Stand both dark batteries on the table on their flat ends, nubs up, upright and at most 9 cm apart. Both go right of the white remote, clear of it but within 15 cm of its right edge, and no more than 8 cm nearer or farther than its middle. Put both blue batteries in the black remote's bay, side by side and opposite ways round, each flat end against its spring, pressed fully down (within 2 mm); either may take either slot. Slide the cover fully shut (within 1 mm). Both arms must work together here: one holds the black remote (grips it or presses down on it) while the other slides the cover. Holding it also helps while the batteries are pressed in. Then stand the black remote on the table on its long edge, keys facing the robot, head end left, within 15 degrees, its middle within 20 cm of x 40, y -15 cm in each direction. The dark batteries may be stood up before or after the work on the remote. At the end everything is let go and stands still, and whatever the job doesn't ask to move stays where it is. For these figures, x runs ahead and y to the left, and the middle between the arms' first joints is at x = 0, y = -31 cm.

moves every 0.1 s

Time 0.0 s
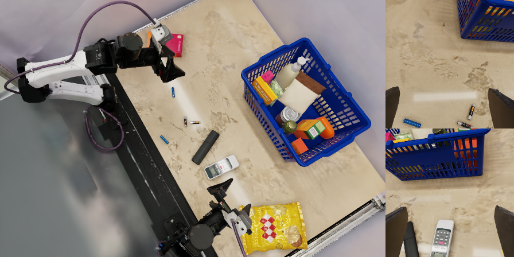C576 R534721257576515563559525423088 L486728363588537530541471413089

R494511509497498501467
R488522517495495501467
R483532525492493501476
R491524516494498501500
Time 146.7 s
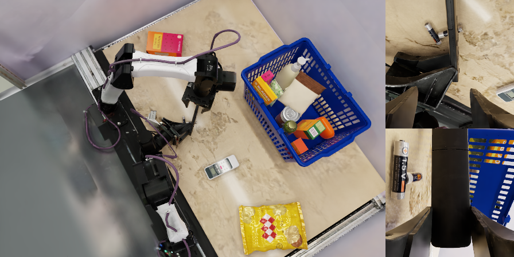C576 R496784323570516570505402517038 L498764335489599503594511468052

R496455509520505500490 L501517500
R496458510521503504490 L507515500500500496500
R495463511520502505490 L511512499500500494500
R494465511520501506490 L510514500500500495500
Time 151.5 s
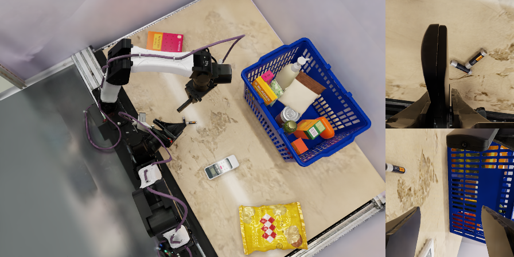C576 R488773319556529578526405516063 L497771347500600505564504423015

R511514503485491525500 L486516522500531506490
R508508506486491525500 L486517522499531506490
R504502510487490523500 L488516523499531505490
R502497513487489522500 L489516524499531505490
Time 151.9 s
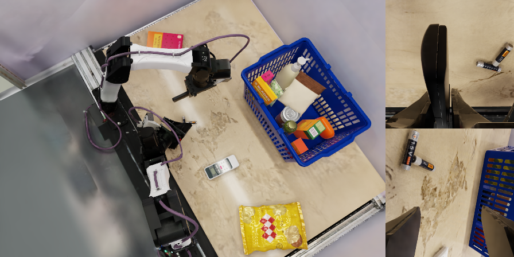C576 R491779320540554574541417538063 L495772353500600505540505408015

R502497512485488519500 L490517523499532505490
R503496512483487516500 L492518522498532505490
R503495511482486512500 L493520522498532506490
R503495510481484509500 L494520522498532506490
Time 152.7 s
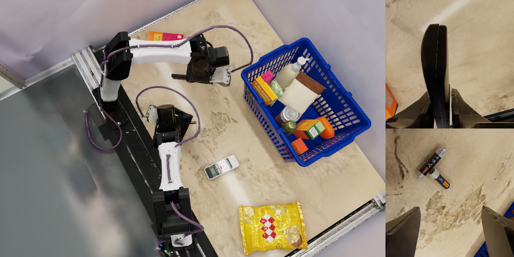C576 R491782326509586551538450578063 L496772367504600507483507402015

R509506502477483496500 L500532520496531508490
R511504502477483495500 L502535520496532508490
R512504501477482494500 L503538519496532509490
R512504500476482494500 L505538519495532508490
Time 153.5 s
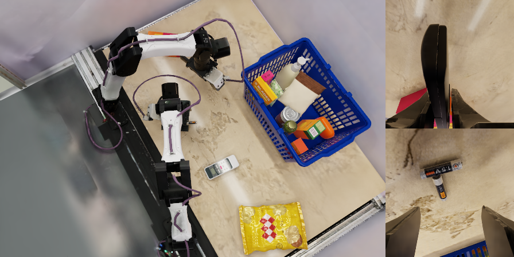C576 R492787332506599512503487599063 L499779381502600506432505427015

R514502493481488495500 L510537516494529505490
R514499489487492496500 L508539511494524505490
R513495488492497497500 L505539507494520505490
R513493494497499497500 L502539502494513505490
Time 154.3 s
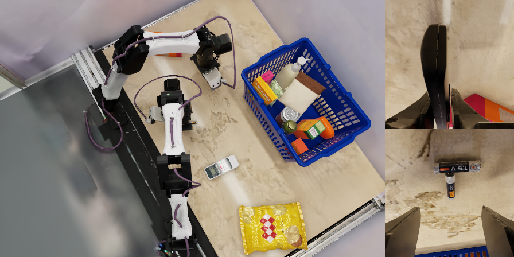C576 R494788329508600499494502600063 L505784388505600506415508449015

R505495502 L488544492493500508490
R502497502 L487542492493500508490
R500498501 L487539492493500508490
R499498501 L487536492493500508490
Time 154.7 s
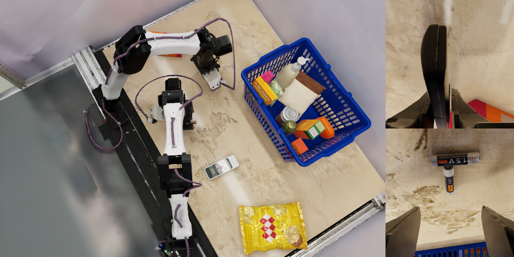C576 R495788329510600499494501600063 L505786388505600506414508449015

L487535492493499508490
L486534491493499508490
L485535491493499508490
L487531492493499508490
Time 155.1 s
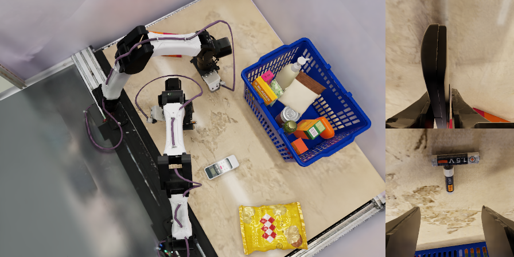C576 R495788329510600499494501600063 L504792387502600504414503449015

L491520495495499505490
L498507498497500502490
L499502498
L499502498
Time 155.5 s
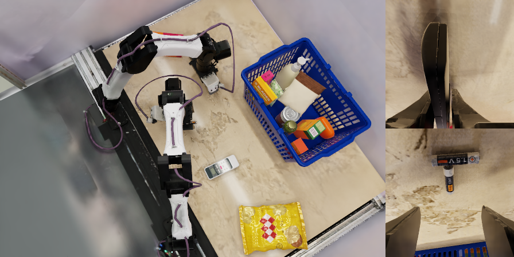C576 R495788329510600499494501600063 L503794387499600502414500449015

L499502498
L499502498
R496510499500498498473 L499502499499500500531
R492521499500497496473 L500502500500500500531
R493527498500497496480 L500501500500500500528
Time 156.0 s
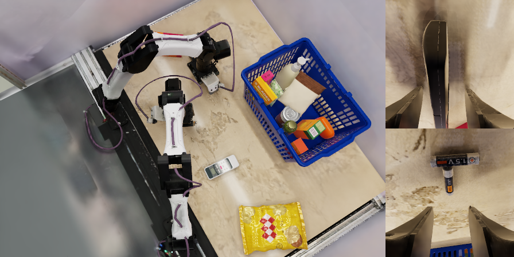C576 R496789329511599499494501600036 L502796386499600499415498448043

R492531497500497497500 L500497502
R492526499 L501483502503501499500
R495521500 L501470502503501499500
R495518500 L501457502503501499500
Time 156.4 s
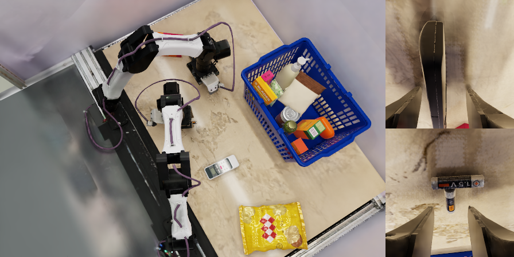C576 R495794329512599501493500600036 L502795386498600498415497448044

R495518499 L502449503504501499500
R495517497 L502452503504501498500
R496516496 L498455502504501499500
R496516494497499499500 L496457501504501499500
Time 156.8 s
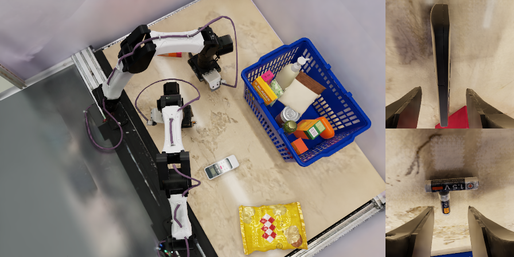C576 R495794330512599503493498600036 L503788386497600497415495448044

R495516493497499499500 L498456502504501498500
R496516493496499499500 L499457502505501497500
R496515493496499499500 L499459502505501497500
R496513494497499499500 L498462502505501497500
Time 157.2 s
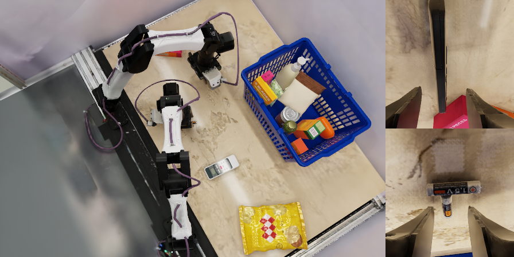C576 R495795330512599502493499600036 L503784386496600496415494448044

R497512495497499499500 L499462502505501497500
R498511496 L500463502505501496500
R500506499 L500463502505501496500
R500504500 L500466502505501496500
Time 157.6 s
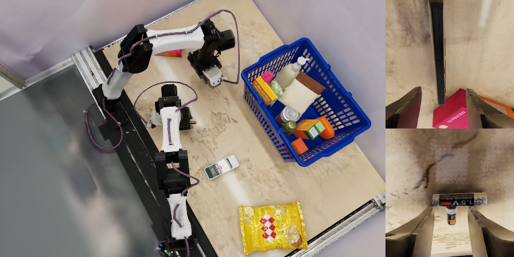C576 R494797329514599500491501600035 L502780385495600495415493448044

R500504500 L500469503505501496500
R500504500 L500471503506501496500
R500504500 L500473503506501496500
R500504500 L501474503506501495500
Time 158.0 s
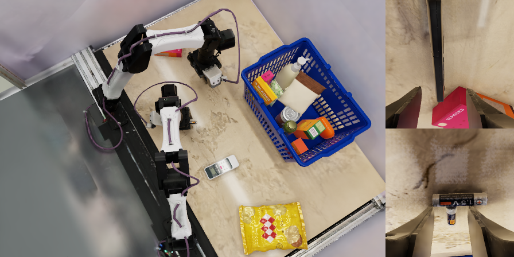C576 R494797329514599500491501600035 L502779385495600495415493448044

R500504500 L501474504506501495500
R500504500 L501475504506501495500
R500504500 L501481503505501497500
R500503500 L501491503504500499500
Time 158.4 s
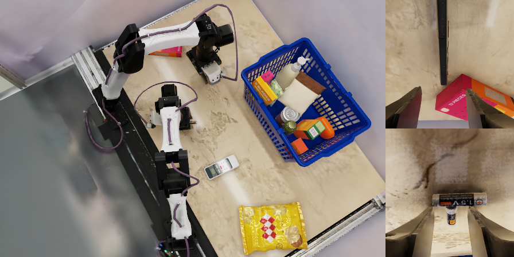C576 R494797329514599500491501600035 L503772386500600499415500448044

R500504500 L500501502
R500504500 L499506501
R500504500 L499506499
R500504500 L500506498
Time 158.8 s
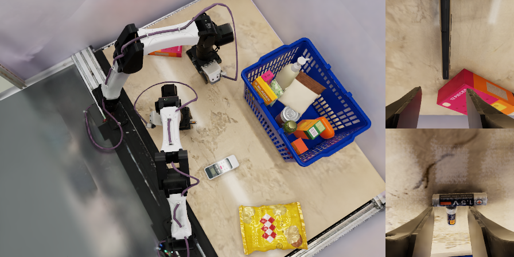C576 R494797329514599500491501600035 L502771387500600501415501448044

R500504500 L500506498
R500503500 L500506498
R500503500 L500506498
R500504500 L500506498
R500504500 L500506498
R500504500 L500506498
R500503500 L500505499
R500504500 L500504499
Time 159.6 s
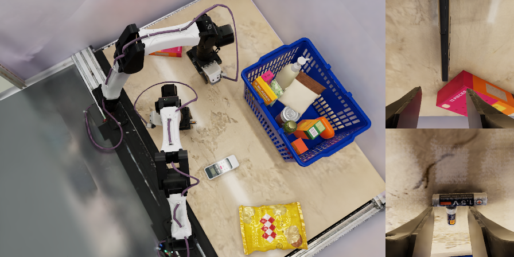C576 R494797329514599500491501600035 L502772387499600501415500448044

R500504500 L500502500
R500504500 L500501499
R500503500
R500503500
R500504500
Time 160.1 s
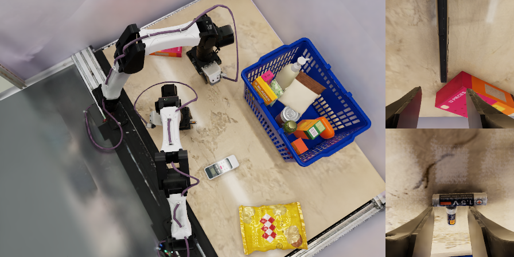C576 R494797329514599500491501600035 L502773387498600501415499447044

R500504500
R500504500
R500502500499500501464
R500501500500500501464
R500501498499500501477
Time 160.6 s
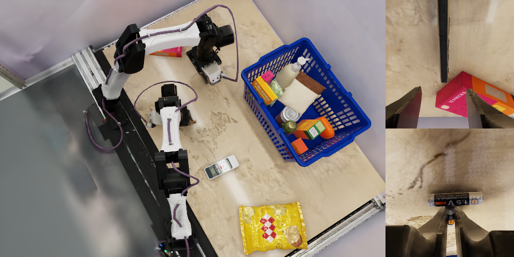C576 R494797330515599502491500600009 L502773387499600501415499447044

R500500497498500502491
R500500496498500501491
R500500496498500501491
R500500497
R500500497
R500500497
R500500497
R500490497
R500479497
R500469497
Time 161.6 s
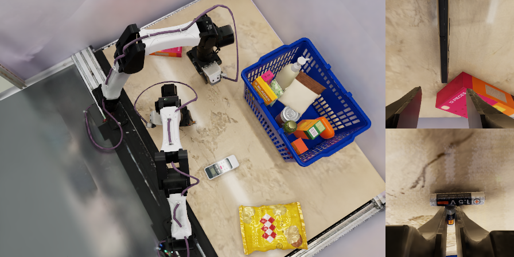C576 R494797329515599501491500600009 L502773387499600501415499447044

R500459499
R502454497502505504491
R505453492504510506491
R509460484506517509491
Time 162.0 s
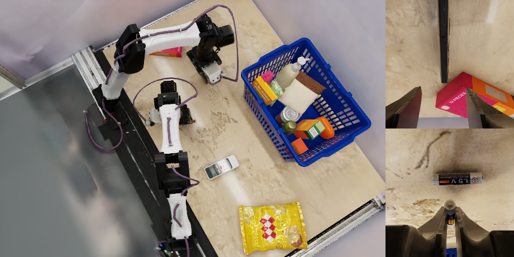C576 R493791329513599499494502600009 L502773387499600501415499447044

R512461482510522510491
R515462481513526511491
R515468483515527512491
R512473488517528512491
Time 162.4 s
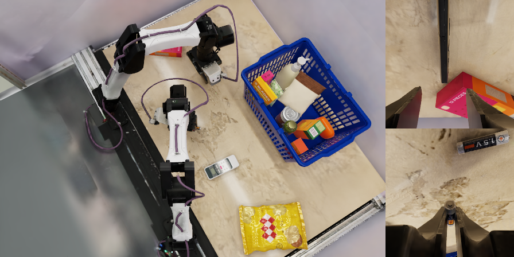C576 R499786321505600501516498599009 L502773387499600501415499447044

R511476490517528512491
R510476492517528512491
R510474494518528512491
R510474494518527513491
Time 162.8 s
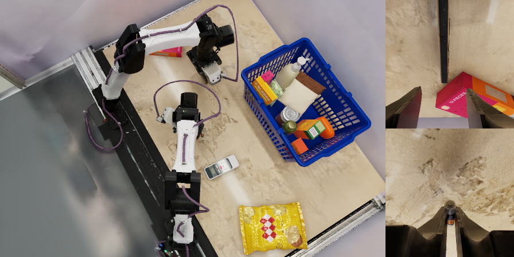C576 R503786314498600509541492591009 L502773387499600501415499447044

R511474494519527512491
R511475494519527512491
R511476495519527512491
R511476496519527511491
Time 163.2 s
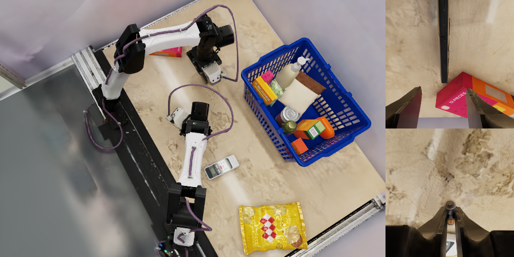C576 R507784308493598520563489577009 L502773387499600501415499447044

R512476496519528511491
R512476496520527510491
R512476496520527509491
R513477496521527508491
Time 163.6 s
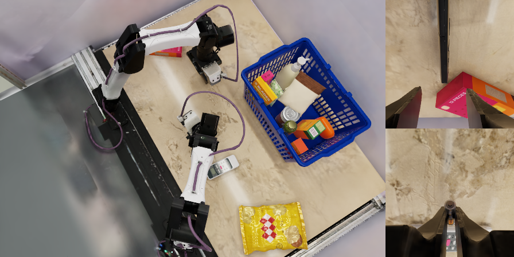C576 R511783302493595532581487557009 L502773387499600501415499447044

R514477497522527507491
R515478498522527506491
R516477498522527505491
R517477499523527503491
